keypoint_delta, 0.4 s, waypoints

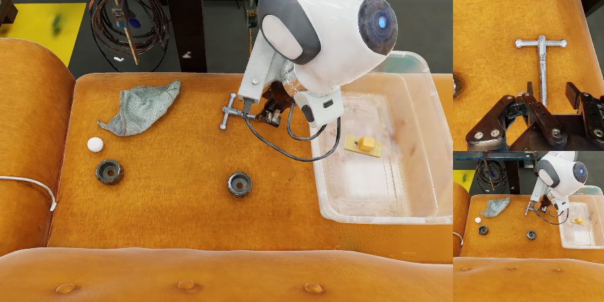R 87 560 388, -28 91 29, 32 -20 93, 51. Camera 657, 0 90 44, 100 0 0

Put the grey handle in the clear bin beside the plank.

R477567525499499503497503494
